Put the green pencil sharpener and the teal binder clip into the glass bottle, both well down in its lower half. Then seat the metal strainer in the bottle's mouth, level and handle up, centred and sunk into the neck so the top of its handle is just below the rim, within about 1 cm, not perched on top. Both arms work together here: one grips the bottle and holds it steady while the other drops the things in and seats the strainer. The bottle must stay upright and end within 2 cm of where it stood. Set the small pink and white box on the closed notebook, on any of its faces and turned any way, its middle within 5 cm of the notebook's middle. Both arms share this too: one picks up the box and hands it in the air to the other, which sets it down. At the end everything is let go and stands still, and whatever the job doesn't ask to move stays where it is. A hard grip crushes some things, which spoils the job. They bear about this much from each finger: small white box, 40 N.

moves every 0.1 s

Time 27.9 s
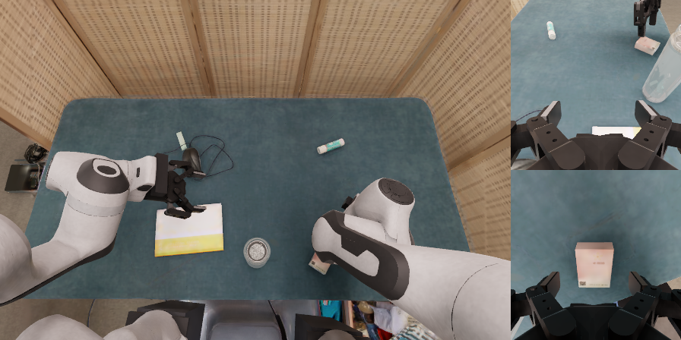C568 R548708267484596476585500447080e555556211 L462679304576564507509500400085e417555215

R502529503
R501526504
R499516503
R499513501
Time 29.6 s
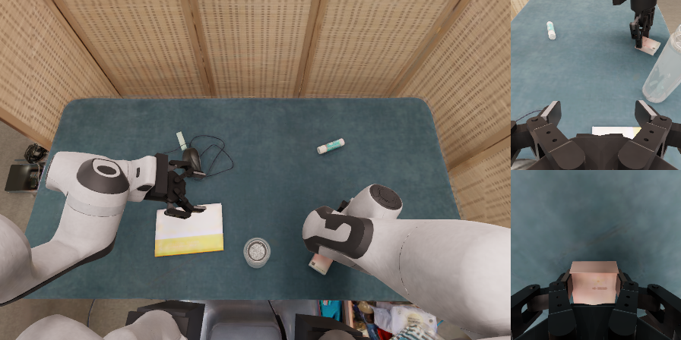C568 R549718268485596475585500447047e550558224 L462679303576564507509500400085e417555215

R497475503
R480466511498507501500
R466469517497515502500
R449479528496519503500
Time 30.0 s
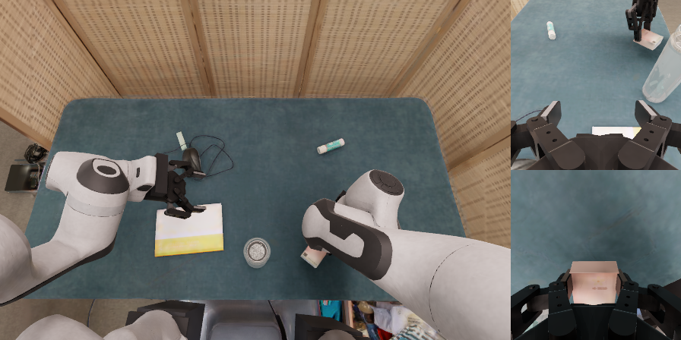C568 R539706274480595476576500435047e552556214 L462679303576564507509500400085e417555215

R442484532496521504500
R441486533496522505500
R442486534497522505500
R442485533497522505500
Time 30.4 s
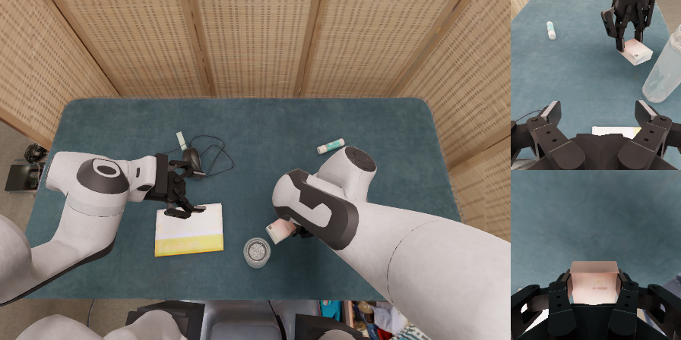C568 R515700287466592480551500414047e547557219 L462679303576564507509500400085e417555215

R442486532497522505500
R444486532498521505500
R446487532499521505500
R455489526499517504500
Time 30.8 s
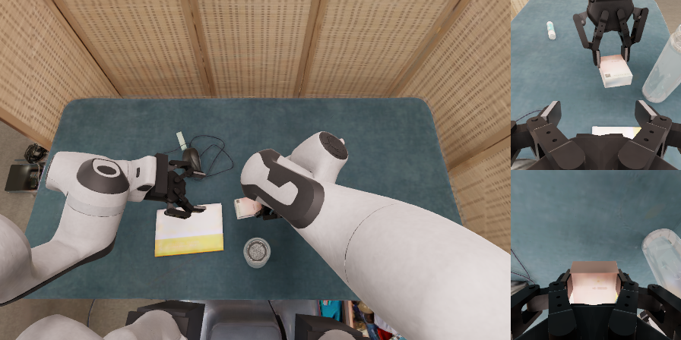C568 R493694300455589489523500403047e542558223 L462679304576564507509500400085e417555215

R462492522500514503500
R476495515500510502500
R483496510500506502500
R493499505500503501500
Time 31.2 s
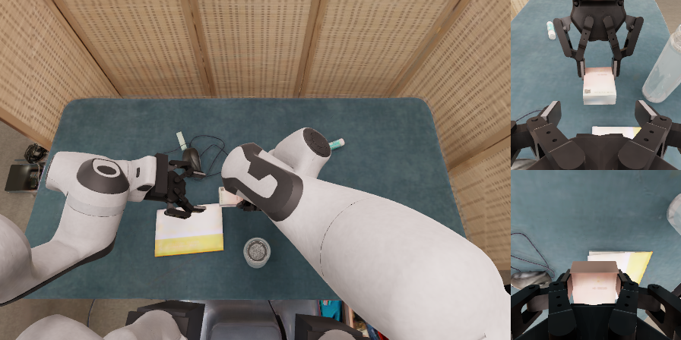C568 R483691305452588495510500401047e539559225 L462679304576564507509500400085e417555215

R498500504
hold
hold
hold
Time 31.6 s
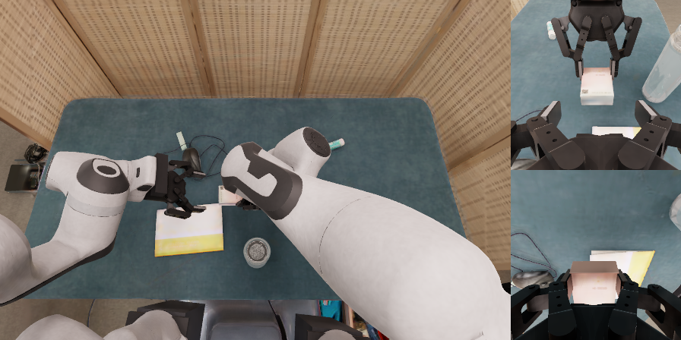C568 R483691305452588495510500400047e539560225 L462679304576564507509500400085e417555215

hold
hold
hold
L511509501500500500487
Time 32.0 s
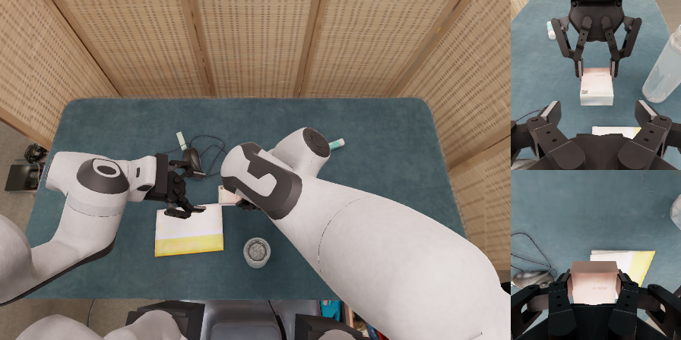C568 R483691305452588495510500400047e539560225 L463679303577564507510500400083e417555216

L521517503500500500487
L525522504500500501491
L522520506
L515512505
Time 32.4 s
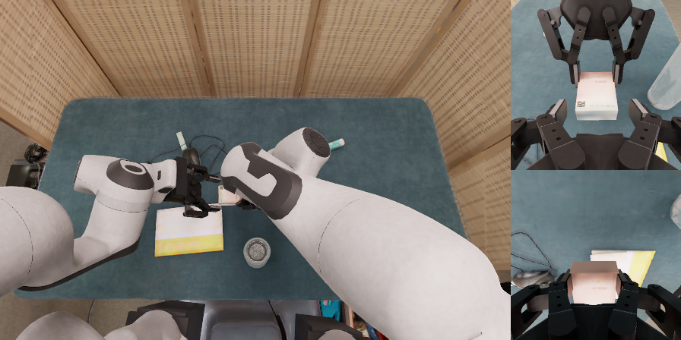C568 R483691305452588495510500400047e539560225 L472687304576565507509499400072e423556224

L513512503
L507508502
L503503503
hold
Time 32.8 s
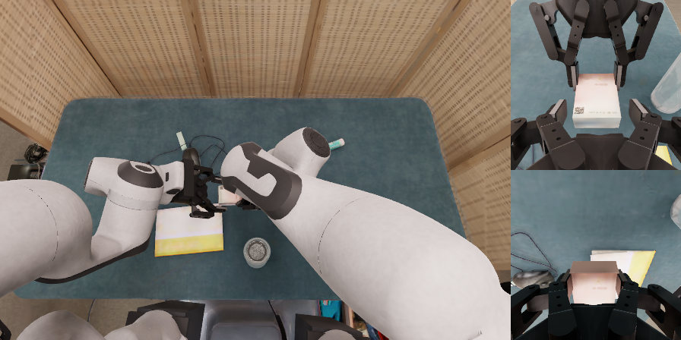C568 R483691305452588495510500400047e539560225 L474689305576565507510499400072e426556227

hold
hold
hold
L500500500501500499475
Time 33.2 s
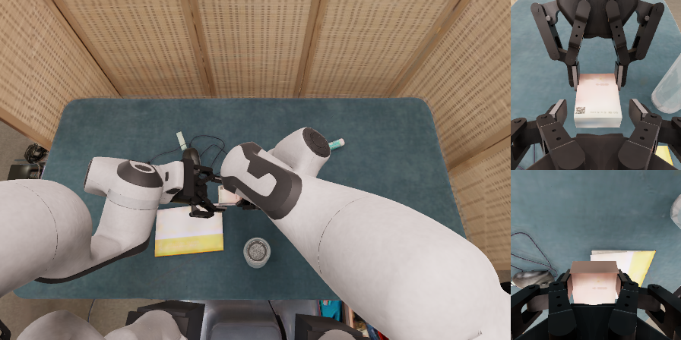C568 R483691305452588495510500400047e539560225 L474689305576565507510500400070e426556227

L501501500501500499475
L501501500500500500479
L501501500500500501488
hold
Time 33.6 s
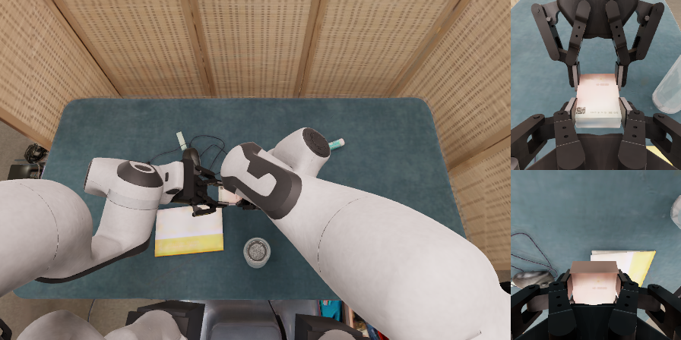C568 R483692305452588495510500400047e539560225 L474689305576565508510500400047e426556227

hold
hold
hold
R500499500500500500538
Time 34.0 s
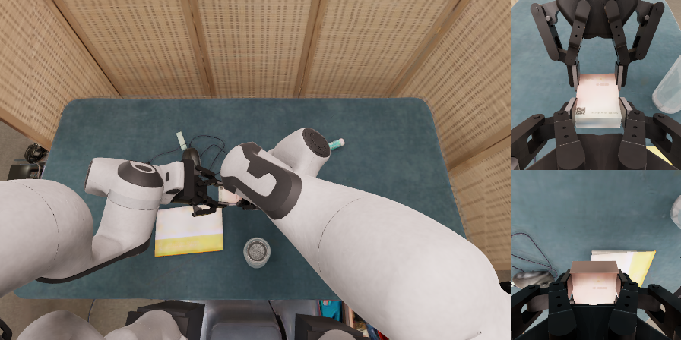C568 R483692306452588495510500400048e539560225 L474689305576565507510500400047e426556227

R500499500500500500538 L500500500
R500498499500500500535
R501499499500500500527 L498500501
R509491500500500500519
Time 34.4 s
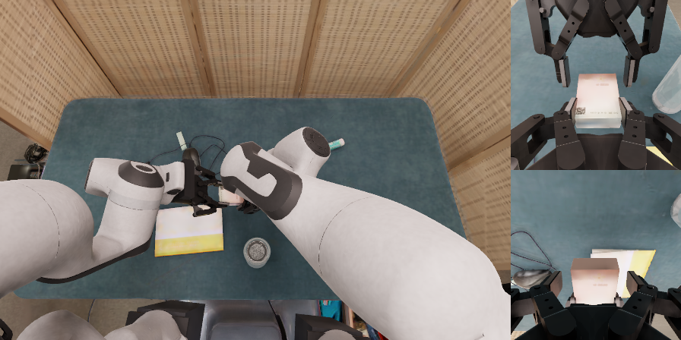C568 R483691306452587496510500400079e539559224 L474689305576565508510500400047e426556227

R516483501500500500510 L498500500
R532474502 L486498498
R540472502 L473496496
R541480501 L455502486501503496500
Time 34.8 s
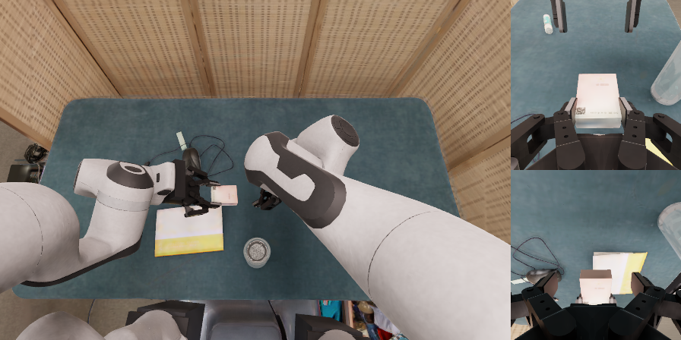C568 R495681307451587496509501400085e546557217 L467689304576564508509501400047e424556227

R535487501 L448511476502507493500
R524495500 L449526467503510490500
R517496500 L455533467503511490500
R508498499 L466532472503510491500
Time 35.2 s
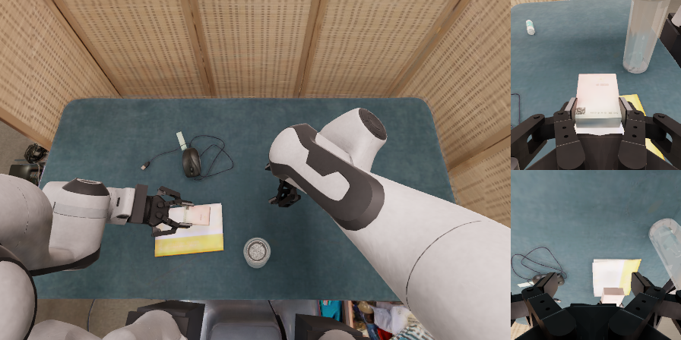C568 R504678308451587496509500400085e549556214 L448699290584554500497505400047e424560239

R503500499 L470527478502508492500
R501501499 L481524487502505495500
L488528492501503497500
L498527498
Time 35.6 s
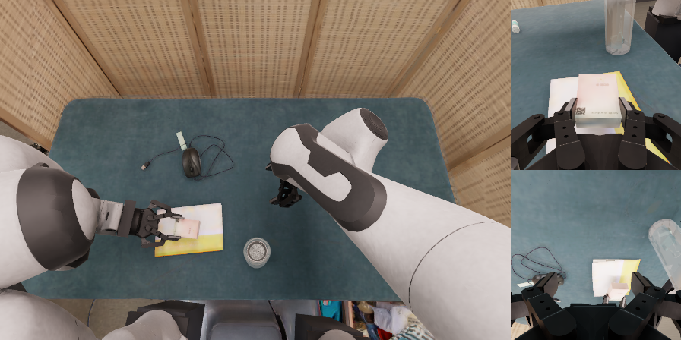C568 R504677308451587496510500400085e549556214 L440709285587548495491507401047e426569258

L501522501
L499515502
L499511501
L500507500
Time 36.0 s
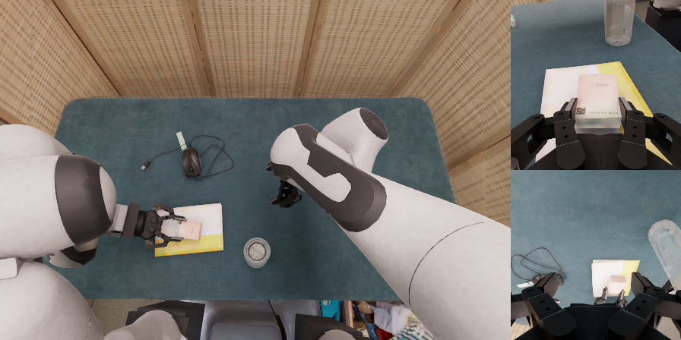C568 R505678307452587495510500400085e549556214 L440715285588548495491508401047e427574265

L500504501
hold
hold
hold
hold
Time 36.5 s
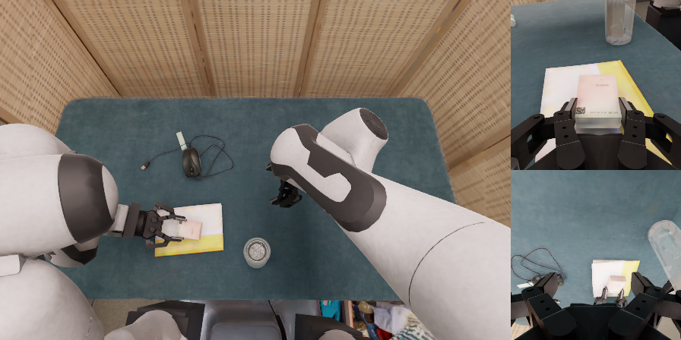C568 R505678307452587496510500400085e549556214 L440715285588548495491508401047e428575265

L500501500499500500538
L500500500500500500538
L499500500500500500534
L499499500500500500526
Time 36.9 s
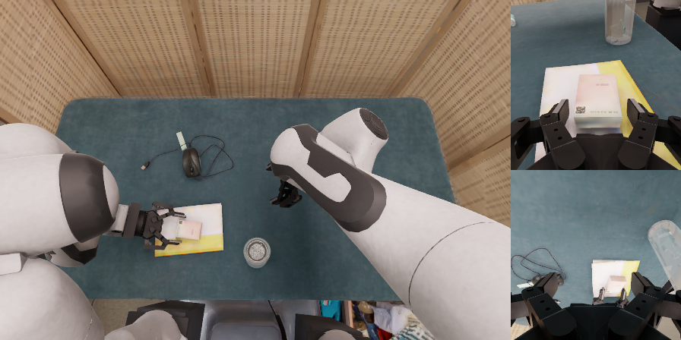C568 R505678307452587496510500400085e549556214 L440716285588548495491508401071e427575265

L492491500500500500518
L486483500500500500509
L478468501
L476459500
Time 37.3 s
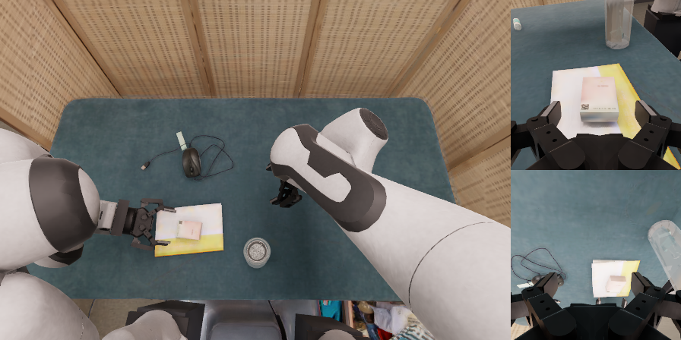C568 R505678307452587496510500400085e549556214 L434708286588548496491508401085e424570259

L479461500
L484467499
L491479498
L494485499
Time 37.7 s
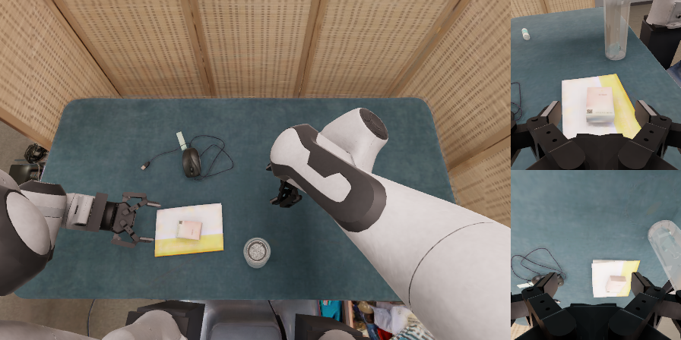C568 R505678307452587496510500400085e549556214 L428696286588548496491508401085e420563248

L498493499
L500498498
hold
hold
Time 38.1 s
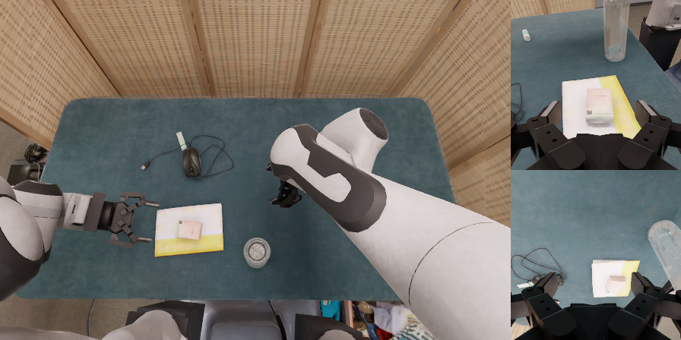C568 R505678307452587496510500400085e549556214 L427695286588548496491508401085e419563246

hold
hold
hold
hold
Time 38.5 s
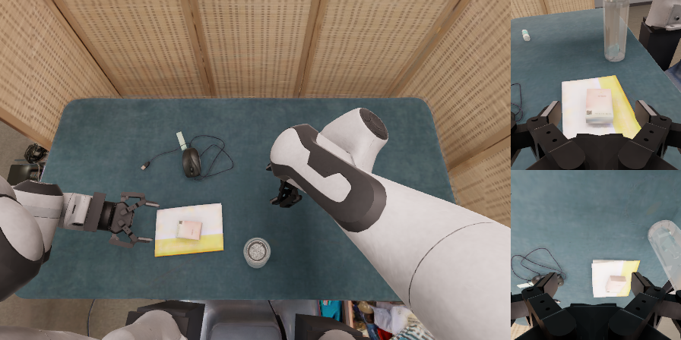C568 R505678307452587496510500400085e549556214 L427695286588548496491508401085e419563246

hold
hold
hold
hold
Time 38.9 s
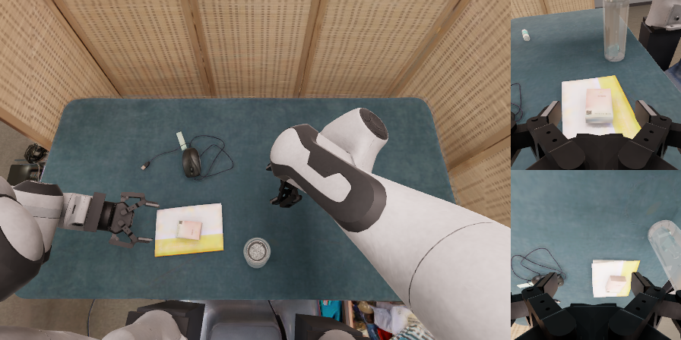C568 R505678307452587496510500400085e549556214 L427695286588548495491507401085e419563246

hold
hold
hold
hold
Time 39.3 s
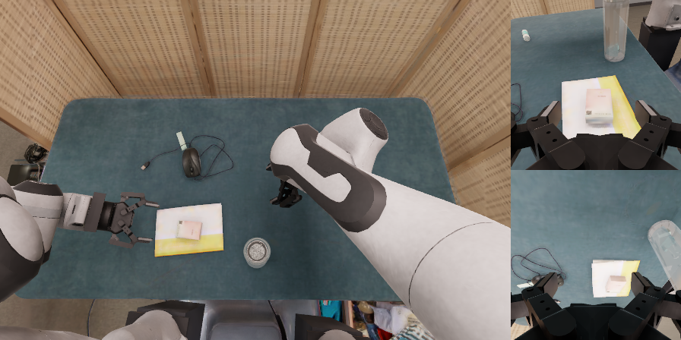C568 R505678307452587496510500400085e549556214 L427695286588548496491508401085e419563246

done
